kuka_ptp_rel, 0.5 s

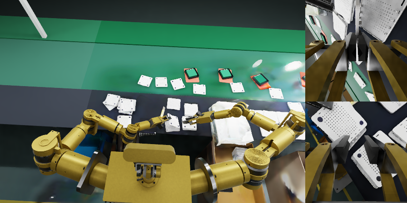R joints -30 22 13 -103 98 43 -7, 413 -241 77, 17 63 -76, 74 -59 -32, 28. L joints 27 87 10 -94 -13 63 26, 418 -114 84, 50 -61 -62, -21 61 -76, 2. Camera -155 -5 1277, 51 1 -86, 5 -100 2

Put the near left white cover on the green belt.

R: PTP_REL {A1 2.40, A2 -7.41, A3 1.01, A4 -3.27, A5 6.03, A6 3.38, A7 -3.60}
R: GRIP(49.7)
L: PTP_REL {A1 -3.05, A2 -2.28, A3 -1.93, A4 -2.64, A5 -3.78, A6 0.36, A7 2.02}
L: GRIP(0.0)
